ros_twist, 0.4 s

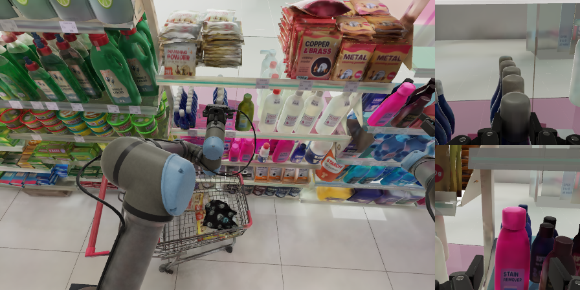R 637 -835 -29, 98 7 -17, 7 -100 0, 68. L 791 -60 -155, 98 -4 -18, -4 -100 0, 30. Camera 73 -89 511, 59 3 -81, 5 -100 0

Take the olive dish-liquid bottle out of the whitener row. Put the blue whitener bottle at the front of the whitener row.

right_twist: {linear: {x: 0.054, y: 0.003, z: -0.006}, angular: {x: 0.00, y: 0.00, z: 0.03}}
right_gripper: {position: 0.068}
left_twist: {linear: {x: -0.002, y: 0.000, z: 0.000}, angular: {x: -0.02, y: 0.00, z: 0.00}}
left_gripper: {position: 0.051}
